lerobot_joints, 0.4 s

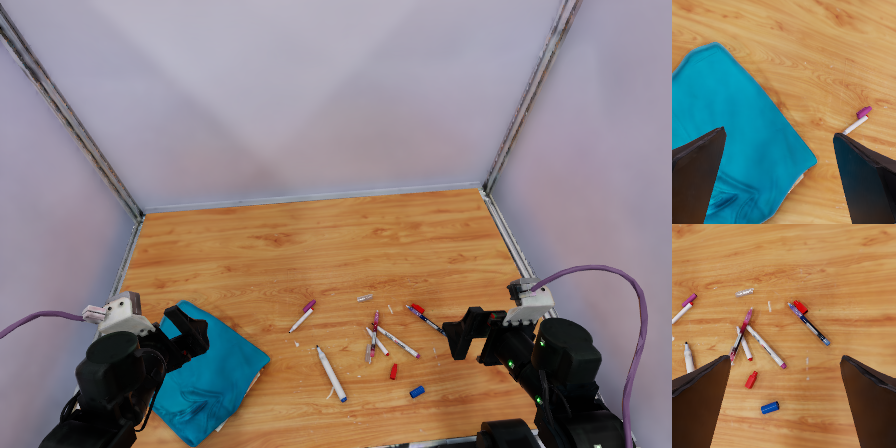R joints 0 21 40 -43 -9 11, 194 -271 215, 90 16 -41, 6 -97 -25, 87. L joints -16 32 38 -32 -16 -26, 237 270 208, 90 4 -43, 18 -94 29, 87. Camera -46 -12 830, 64 -4 -77, -9 -100 -2
{"right_j1.pos": 0.0, "right_j2.pos": 21.5, "right_j3.pos": 39.9, "right_j4.pos": -42.5, "right_j5.pos": -8.6, "right_j6.pos": 11.2, "right_grip.pos": 100, "left_j1.pos": -15.6, "left_j2.pos": 32.4, "left_j3.pos": 38.5, "left_j4.pos": -32.2, "left_j5.pos": -16.3, "left_j6.pos": -26.4, "left_grip.pos": 100}

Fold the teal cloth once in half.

{"right_j1.pos": 0.0, "right_j2.pos": 21.5, "right_j3.pos": 39.9, "right_j4.pos": -42.6, "right_j5.pos": -8.6, "right_j6.pos": 11.2, "right_grip.pos": 100, "left_j1.pos": 0.1, "left_j2.pos": 39.9, "left_j3.pos": 41.4, "left_j4.pos": -33.2, "left_j5.pos": 0.4, "left_j6.pos": -14.6, "left_grip.pos": 93}
